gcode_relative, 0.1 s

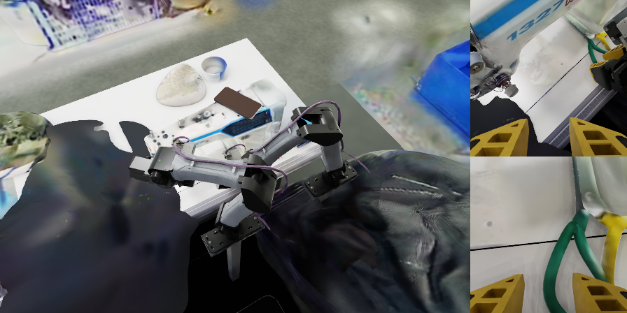R 197 106 29, 61 -1 -79, -8 -100 -5, 35. L 196 272 198, 44 -41 -80, -67 -74 1, 28. Camera -317 379 1100, 46 -25 -85, -48 -88 0

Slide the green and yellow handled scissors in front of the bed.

T1 G91 G1 X0.2 Y0.4 Z-2.1 A0.2 B0.1 C-0.3 S34.0
T2 G91 G1 X0.0 Y0.0 Z0.0 A0.0 B0.0 C0.0 S28.2
